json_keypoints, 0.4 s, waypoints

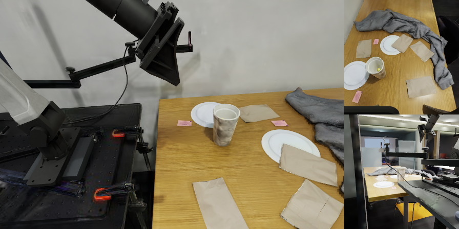R 335 4 374, 74 1 -67, 1 -100 -1, 73. Camera 328 -360 554, 0 78 -63, 100 -5 -6
{"arm": {"points": [246.4, 2.6, 455.1, 334.6, 50.8, 374.8, 335.8, -42.0, 374.1]}}

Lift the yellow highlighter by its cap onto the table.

{"arm": {"points": [273.9, 11.3, 439.9, 355.0, 42.9, 353.8, 360.1, -5.5, 354.6]}}
